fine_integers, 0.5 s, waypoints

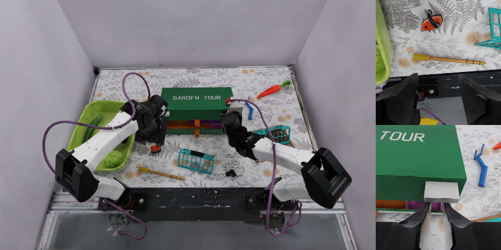R 320 -140 146, 93 1 -37, 3 -100 5, 15. L 196 176 164, 25 0 -97, -11 -99 -3, 60. Camera -209 11 972, 51 3 -86, 1 -100 -3
31985,-13965,14649,25768,886,17539,1511,19637,17600,16369,-30913,1837,-3999,5966

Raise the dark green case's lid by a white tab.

37531,-14058,21715,24960,162,19022,1373,17759,16930,18086,-31170,5298,-4062,5985
